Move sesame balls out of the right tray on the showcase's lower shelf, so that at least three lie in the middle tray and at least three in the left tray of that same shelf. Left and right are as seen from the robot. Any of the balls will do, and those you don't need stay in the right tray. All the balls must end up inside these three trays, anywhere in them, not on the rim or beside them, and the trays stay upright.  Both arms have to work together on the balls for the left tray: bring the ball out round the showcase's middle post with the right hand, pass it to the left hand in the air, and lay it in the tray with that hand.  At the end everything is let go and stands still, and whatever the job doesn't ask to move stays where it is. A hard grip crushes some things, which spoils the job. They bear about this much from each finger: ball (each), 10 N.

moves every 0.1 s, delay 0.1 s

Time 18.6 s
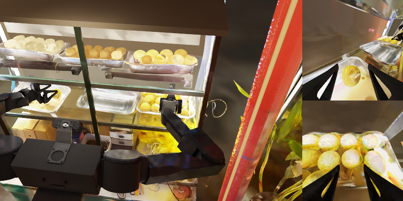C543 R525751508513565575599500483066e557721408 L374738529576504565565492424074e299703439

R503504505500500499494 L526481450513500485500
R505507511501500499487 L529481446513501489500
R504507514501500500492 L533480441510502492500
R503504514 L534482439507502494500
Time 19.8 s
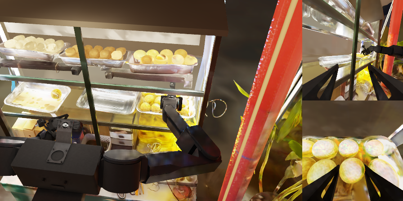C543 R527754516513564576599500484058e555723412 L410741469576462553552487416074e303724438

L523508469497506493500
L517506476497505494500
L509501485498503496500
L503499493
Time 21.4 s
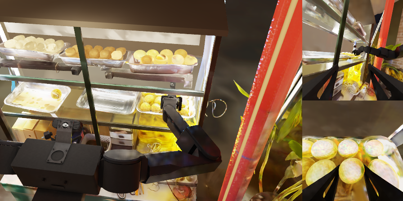C543 R527753516513563577599500484056e555723411 L417744459577458548545481413074e309734440

R498481491510499499500
R497476485511499499500
R498471480514498501500
R499471477514497503500
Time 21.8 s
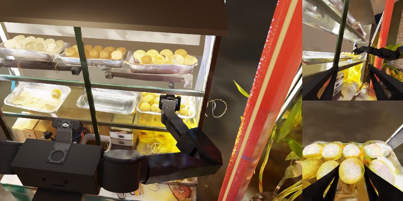C543 R525745514512550586599503485056e556724407 L417744459577458548545481413074e309734440

R497483475510493510500
R494489478509490515500
R497492479505489519500
R494493480502486522500
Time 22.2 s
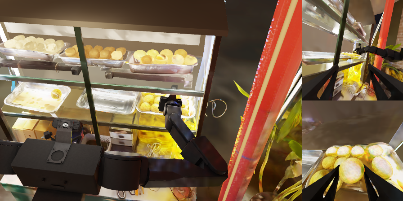C543 R519742506486540591596527502056e559725396 L417744459577458548545481413074e309734440

R492487481501487522500
R490489480497487521500
R479491477497486519500
R473494475497487517500
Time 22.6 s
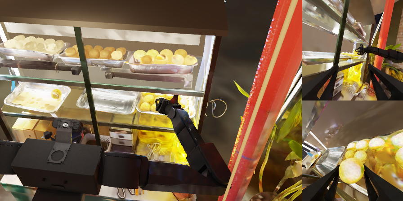C543 R509737499454530583578558522056e561725388 L417744459577458548545481413074e309734440

R458499471493486513500e501500496
R445498470491486510500e499502504
R432496468490484507500
R428491470490485506500
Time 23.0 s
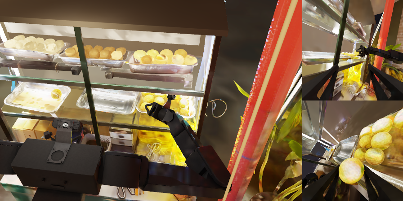C543 R492741489436534569563574522056e559728390 L417744459577458548545481413074e309734440

R423489471490485504500
R423490469491485503500
R425489469491486502500
R426492469490486501500
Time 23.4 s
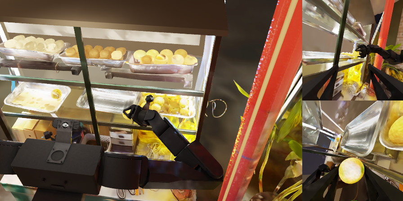C543 R465741480425542551556581515056e552734403 L417744459577458548545481413074e309734440

R427489470492486500500e461527552
R430490470492487499500e451530554
R437489474494490501500
R449487480497492500500
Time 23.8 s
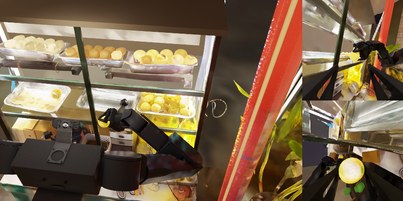C543 R437741470419550531555583509056e538743422 L417744459577458548545481413074e309734440

R465493484497494499500
R472494487498494500500e466515519
R487495492e478513508
R493493496
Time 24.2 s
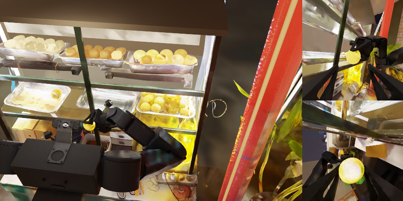C543 R425740467418552523555583509056e526747433 L417744459577458548545481413074e309734440

R502499497
R504499498
R504500498
R504499498
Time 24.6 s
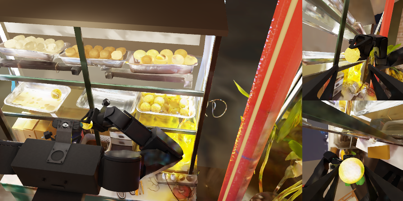C543 R425739466418552523555583509056e524748433 L417744459577458548545481413074e309734440

R504501498
R504500500
R503501500
hold
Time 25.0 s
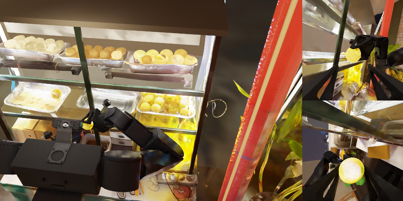C543 R426739466418552523555583509056e524748433 L417744459577458548545481413074e309734440

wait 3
L507495504499498500500
L514490508498497500500
L520483508498498498492
L520481509499499497492
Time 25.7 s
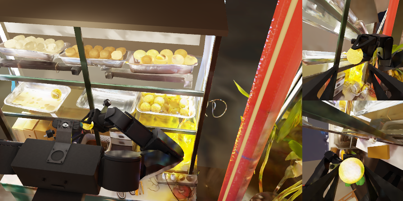C543 R426739466418552523555583509056e525748433 L421742461575461553549479415071e312736442

L516483510500500498495
L514484511
L510486511503500499500
L510489508
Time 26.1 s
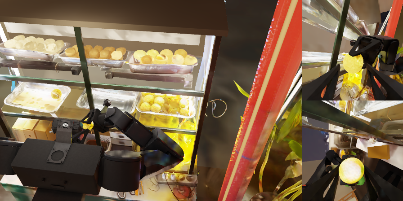C543 R426739466418552523555583509056e525748433 L426738464575461553548477415065e316739445

L508492508
L506493508
L504493508
L504494507
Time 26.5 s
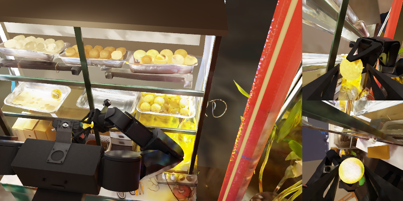C543 R426739466418552523555583509056e525748433 L428737465575460553548477415065e318740447

L503494506502499500493
L502495505502499500493
L502495505
L502496504
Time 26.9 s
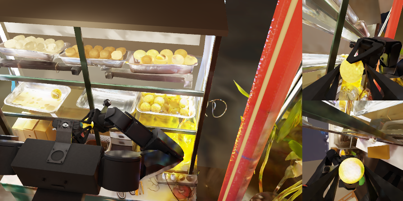C543 R426739466418552523555583509056e525748433 L429736465574460554548477416058e319740447

L502496504
L501497503
L500499503501500500492
L500500502500500500492
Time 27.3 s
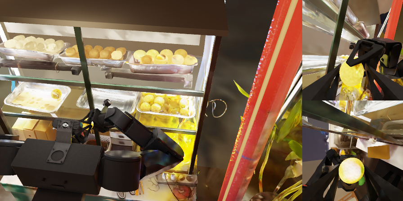C543 R426739466418552523555583509056e525748432 L429735466574459553549478415055e319740448

hold
hold
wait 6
L500500500500500500505
L500500500500500500505
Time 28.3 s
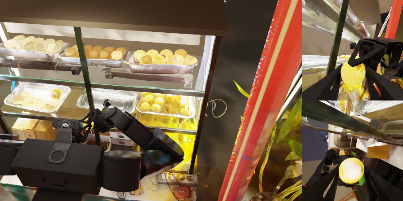C543 R426739466418552524555583509056e525748432 L429736467574459553549478416053e319739448

hold
hold
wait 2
L500500500500500500494
L500500500500500500494
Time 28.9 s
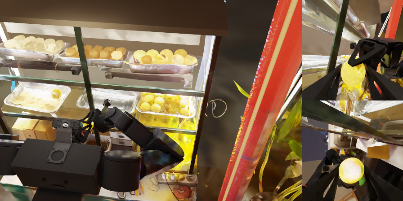C543 R426739466418552524555583509056e525748432 L429736467574459553549478416053e319739448

hold
hold
hold
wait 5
R500500500500500500522
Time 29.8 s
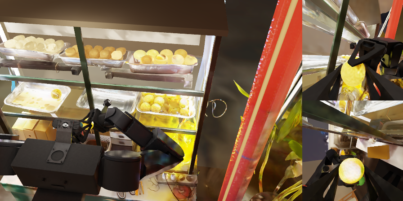C543 R426739466418552524555583509056e525748432 L429736467574459553549478415051e319739448

R500500500500500500523
R509494498500500500514 L492504495
R518489495 L484509489501499501500
R529485495504506497500e512498491 L476514490500496504500
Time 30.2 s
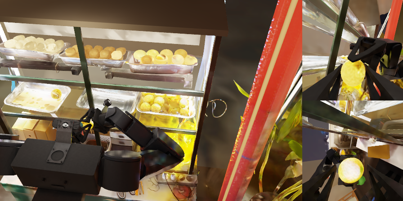C543 R428738465417551522554584509077e526748432 L427734466573456552549480415051e317738446

R534486497507511494500e512497492 L472517491498495505500
R534490497511512493500 L467508502499494505500
R542502499511514488500 L461502514500493506500
R554513508510517481500 L454494530501491507500
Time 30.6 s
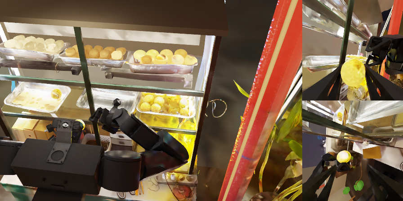C543 R445737465433560544568574503077e535743426 L412738469571463560558483420051e307729440

R557519512509516478500 L450487541502489508500
R560521518506514475500 L450480549505489508500
R561524520502513474500 L449484552504489509500
R562518526498511474500 L450488554502490509500
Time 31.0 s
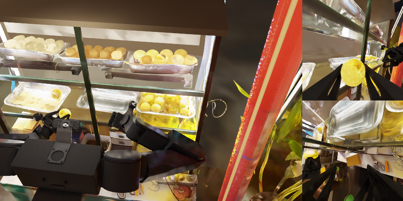C543 R465745469461572557586551495077e546730422 L397732485567467566567490427051e298716434

R564517529494510475500 L449489555501490508500
R566507534495510477500 L450495558500491507500
R564503532495509479500 L452501560498494506500
R556494529500507482500 L456510560494496506500
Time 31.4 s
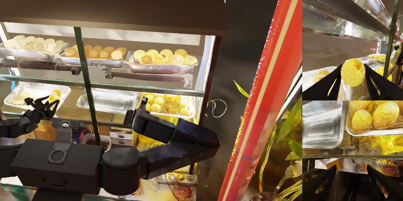C543 R487751479490584553596522484077e553709421 L382729505566474570572494430051e294707431

R548489525504505485500e507460492 L458514558492496506500
R536489521509503488500 L461517555488497509500
R530489522513503489500 L466519553484499511500
R519495518512502490500 L465519548484498515500
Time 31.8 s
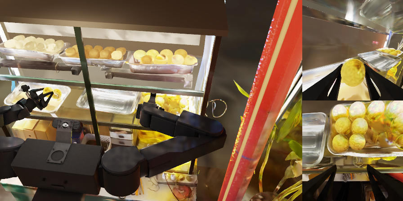C543 R501747488506578562598506482077e555698420 L370736524569496572572489431051e296704433

R513496516511501491500 L463523544483497519500
R507497516506501495500 L470527531486498519500
R506498517502501498500 L478530523489499518500
R503496514 L488531511491501515500
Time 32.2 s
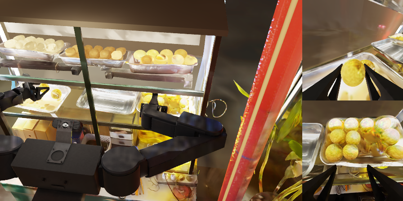C543 R505748493513572568598500481077e554698420 L360745537565529570574495433051e298702438

R501494509 L492525507494501512500
R499494505 L495519502495501509500
R499494505 L496516501496500506500
R499494504 L498513500497500504500
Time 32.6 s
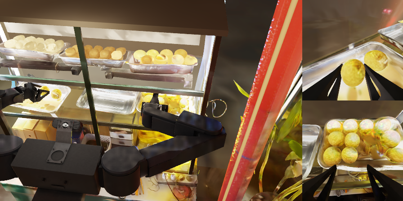C543 R506748494514572568598500480077e554698420 L359751539562541567574500432051e300702441

R499494504 L498512500497500503500
R499495504 L498508500498500502500
R499498502 L497508500
L497508499
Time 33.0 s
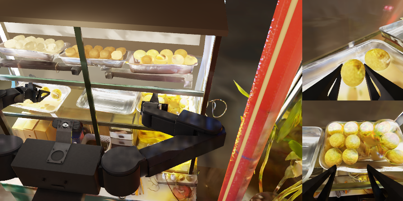C543 R506747495514571569598500480077e554697421 L359753539562542566573500432051e301703442

L497508499
L497507499
L497508499
L497507499
L497507499
L498507498
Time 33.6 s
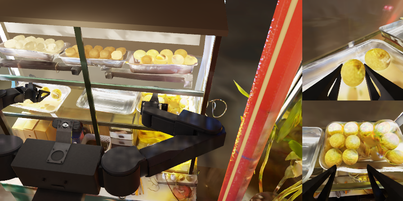C543 R506746495514571569598500481077e554697421 L359753539562543566573500432051e301702442

R503500505 L498506498499499501517
R507501509 L498504499499499501517
R511502511 L498491496503500496511
R512503509 L497479495506499493500
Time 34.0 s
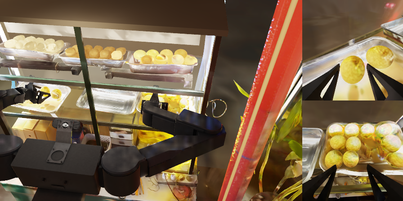C543 R506747498513571569598500482077e554697421 L359753539561542567574500432067e300702441

R510504507499502500500 L497472492507496489500
R509505505 L499465490509494485500
R507505503 L511468484511498483500
R505505502 L521472480513500481500
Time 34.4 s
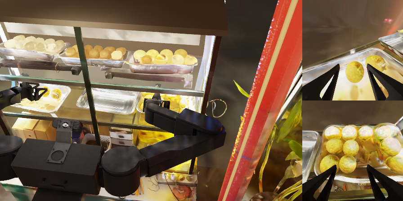C543 R509747501514571569598500481077e554697421 L357742537562521576578495437068e298702437

R503505500 L527479471515501481500
R503505499 L530481463516503482500
R502505498498500500469 L532483455515503487500
R501504498498500500469 L532482453515502491500
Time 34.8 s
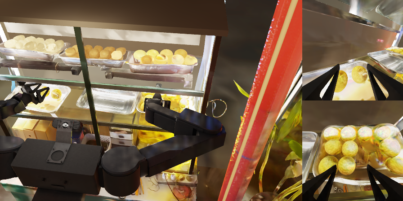C543 R509748501513571569598500481065e554697421 L365735527562489578577492437068e295704433

R502504498 L535480447512504493500
R503504498499501500517 L536482445509504495500
R502508503498501501518 L540487441506506495500
R502510507498501501510 L546494438503508495500
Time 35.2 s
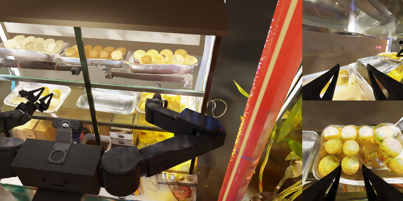C543 R509748502514571569598500481060e554697421 L376729509562472573576498435068e294706430

R501512509496500501496 L549505437500510494510
R498515507494500501500 L551510438498512492510
R500512505494501501500 L551515441497514491506
R499510504495500501500 L552516442497515490500
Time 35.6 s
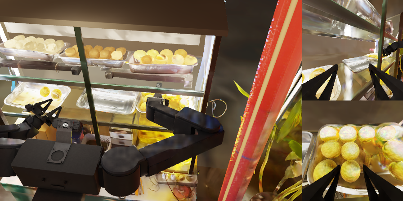C543 R510751505514575565598499480057e552698423 L393732487569467564567494426077e296712432

R499506504497500501500 L547517447496513491500
R498505503497500501500 L545517448496513491500
R497503501 L539513455497511491500
R497501500 L533513462496509493500
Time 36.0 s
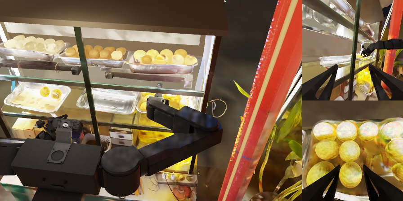C543 R510754506513577563598499480057e552698425 L410740468575461553553487416077e303725437

R497499500500500501491 L524508471497507495500
R497499500500500501491 L517505477497506495500
R497499500500499501495 L508499487498503496500
R497499500 L503498494
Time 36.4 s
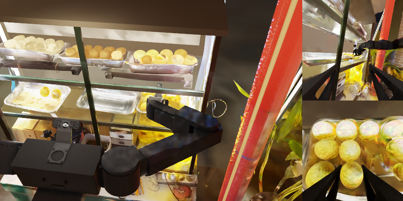C543 R510754506513577562598499480050e552698425 L417743460577459548545483413077e308733440

L500497497
L500497497
L500497497
L500497498
L500497499
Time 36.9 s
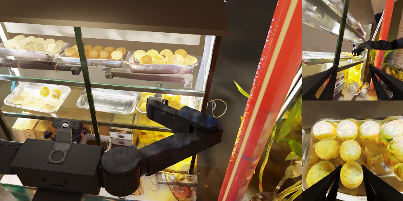C543 R510754506513577562598500481049e552698425 L417743459577458548545482413077e308734440

hold
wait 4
R501494500504500499500
R500489499508500498500
R501484495511500498500
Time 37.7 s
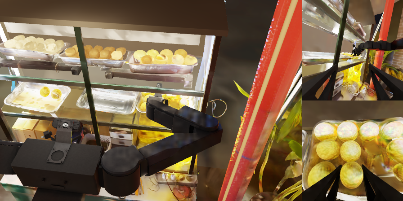C543 R509752506513575565598500480049e552698424 L417743459577458548545481413077e308734440

R503481492513500498500
R509483489515500501500
R512484488516499503500
R510491491514497509500
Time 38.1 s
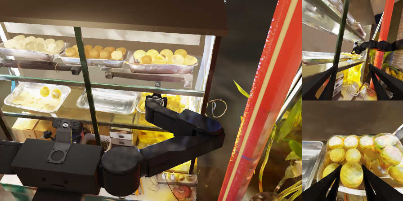C543 R509742505511558581598505483049e555701418 L417743459577458548545481413077e308734440

R505494495514495514500
R503501496509494518500
R503503496506493520500
R502499495504493521500
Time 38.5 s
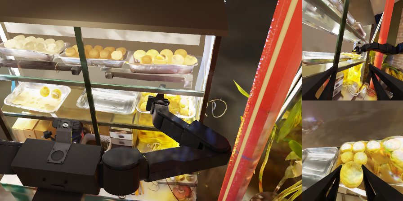C543 R503738505484541590594533502049e560707406 L417743459577458548545481413077e308734440

R501499492501491521500
R492499486498489519500
R488502482496490517500
R474504476494488515500
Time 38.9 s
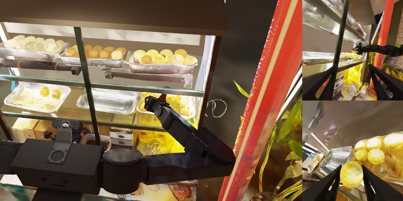C543 R495735500456531584578560518049e562710399 L417743459577458548545481413077e308734440

R464507471491487513500
R451506468489486510500
R441504467488485508500
R432502468488484507500e487523525
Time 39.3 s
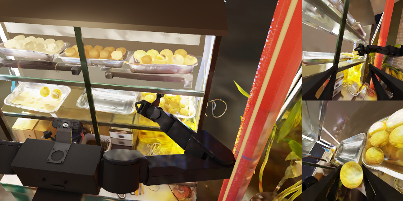C543 R480738490439536570564575518049e561713401 L417743459577458548545481413077e308734440

R429499468488483505500e483527533
R430497469488485504500
R433501469487486502500
R435496471489486501500e467526545
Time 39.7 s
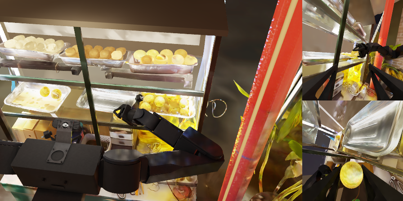C543 R453739479425544549557581513049e552722415 L417743459577458548545481413077e308734440

R437496472490486500500e457537544
R443495475491488502500
R452499477492490501500
R468502483493494499500
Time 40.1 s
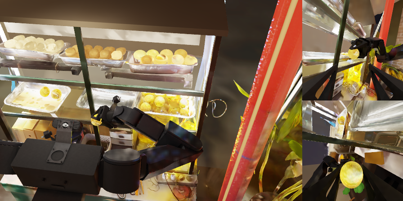C543 R431739471419551530556582511049e538733431 L417743459577458548545481413077e308734440

R475501487495495500500e469524515
R486501491497497501500e482517505
R495502497
R501503499
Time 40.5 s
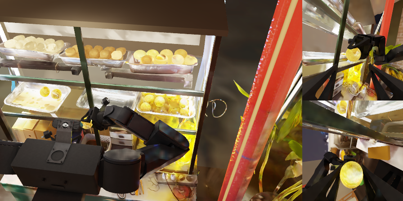C543 R424738467418552523555583509049e529738436 L417743459577458548545481413077e308734440

R502503500
R503504500
R503503500
R502504499
R501502499
R501502499
hold
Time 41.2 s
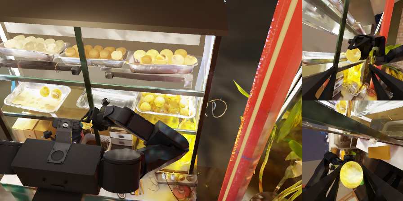C543 R424739467418552523555583509049e529739436 L417743459577458548545481413077e309734440

hold
L507494504
L513489508
L518482510502500499493
L518479512503500499493
L516481512503501499500
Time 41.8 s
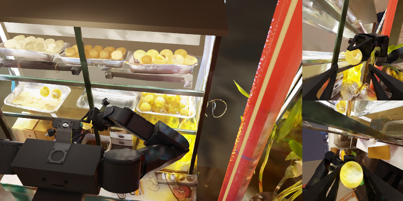C543 R424739467418552523555583509049e529739436 L422741462577460550546480413070e312736442

L513484510
L510488508502500499494
L509490508502500499494
L508491507
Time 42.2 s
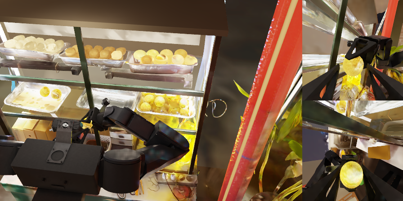C543 R424739467418552523555583509049e529739436 L426738464577460549545479413064e315737445

L506492507
L504493506
L504494506
L503494506502499500493
